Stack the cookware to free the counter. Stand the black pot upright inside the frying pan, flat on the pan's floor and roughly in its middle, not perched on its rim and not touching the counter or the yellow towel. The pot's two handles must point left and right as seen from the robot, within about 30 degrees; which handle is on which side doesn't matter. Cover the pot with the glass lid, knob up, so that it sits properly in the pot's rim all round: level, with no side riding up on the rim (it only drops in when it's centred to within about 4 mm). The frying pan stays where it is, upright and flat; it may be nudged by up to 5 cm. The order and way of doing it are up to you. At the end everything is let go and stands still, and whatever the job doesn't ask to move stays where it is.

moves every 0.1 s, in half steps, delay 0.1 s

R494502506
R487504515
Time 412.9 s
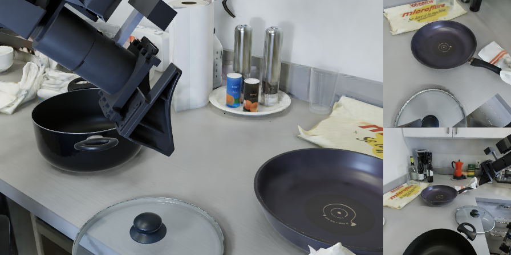C526 R491568383572564526533501406073

R472508532500504502500
R459514545500508502500
R440526559498512506494
R427538566497518508494
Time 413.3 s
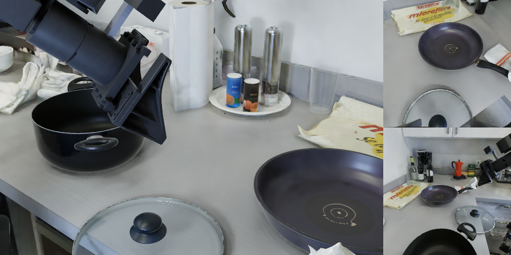C526 R487567390573562528535502406072

R412550579495524510492
R400558584493530513500
R396564584491536515492
R400568584489540515500
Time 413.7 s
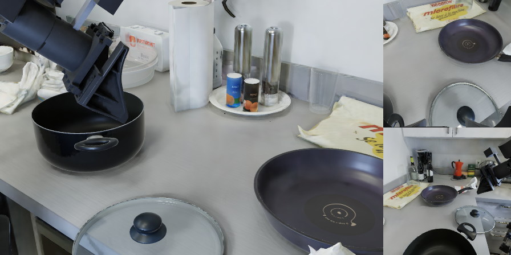C526 R471569409572563529535504406060

R404560585489542511492
R404546587492542505500
R406542587494540502492
R408542585492538503500
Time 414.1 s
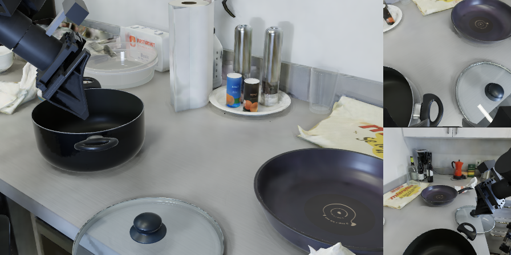C526 R452577429570569520526502403050

R417542572492536503494
R426538562492532501500
R441532539490528501500
R454528528490524499500
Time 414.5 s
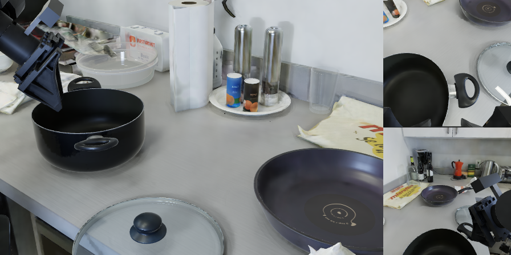C526 R437582448569571513515503401046

R471524510488520499500
R480524502488514497500
R491520489486510497500
R499518484488506497500
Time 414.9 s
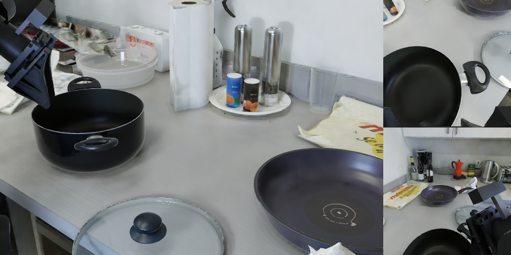C526 R431583454569572508507503400046

R503516484488504497500
R503516486490504497500
R503516488490502497500
R503516490490502497500
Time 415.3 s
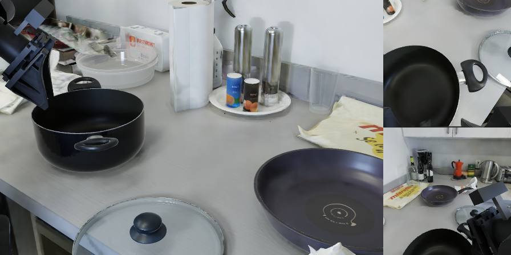C526 R431584453569572506506502400046

R503514492492502497500
R502512494494500496500
R500506498
hold
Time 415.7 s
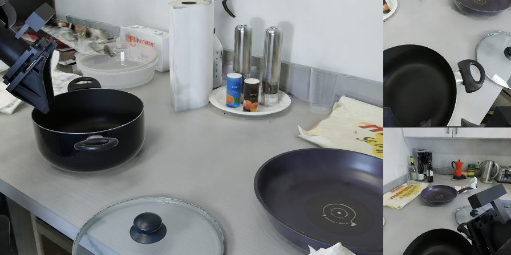C526 R431585452570571502505499400046

hold
hold
hold
hold
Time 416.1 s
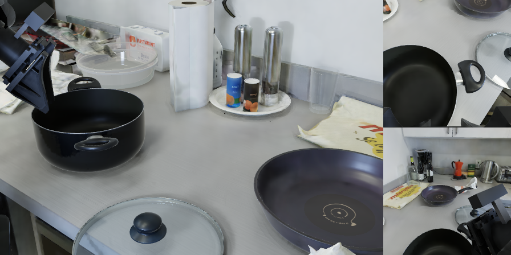C526 R431585452571571503505499400046

hold
hold
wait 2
R500502500504506502500
R502506498506512502500
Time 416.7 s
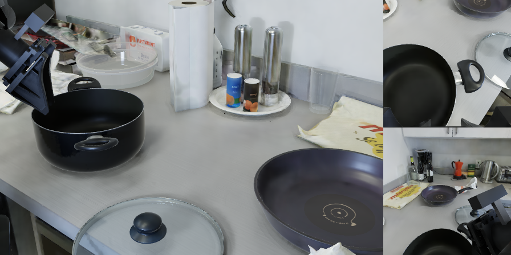C526 R431586451571571502505498400046

R504520494512524499500
R507532489514534499500
R515548485514540499500
R523554486514542499500
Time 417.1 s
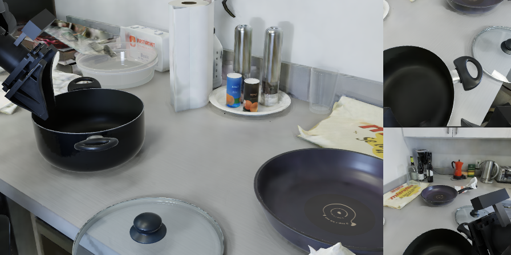C526 R431589451571570498495503400046

R533566485504534500495
R541574489498526502495
R548572494494518502500
R546570499492510505500
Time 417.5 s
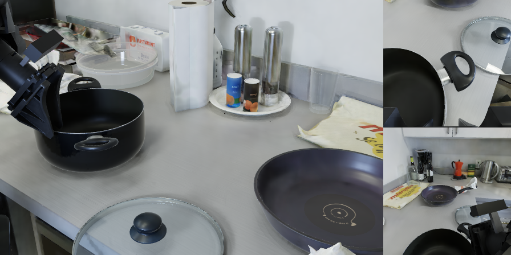C526 R435598448571570488480502402039

R538558503494506504500
R532552502494502504500
R526540502
R524532502
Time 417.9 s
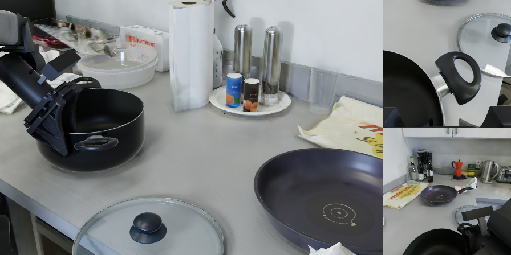C526 R441607447570569482476499403039

R518524503
R516518503
R510514501
R508510501
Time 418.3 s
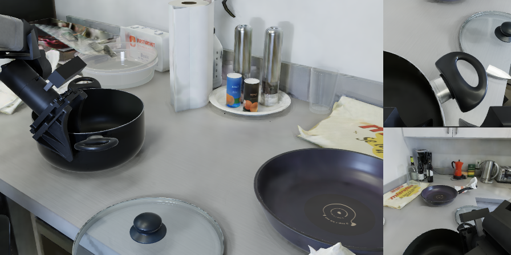C526 R442609447570570482477499403039

R508508499
R508508499
R508508499
R506506498
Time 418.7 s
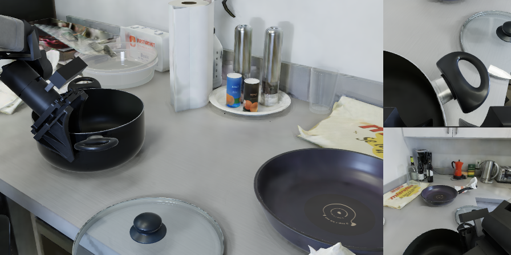C526 R443610447570570483477499403039

R502506498
R498504500
R496504500
R496504502
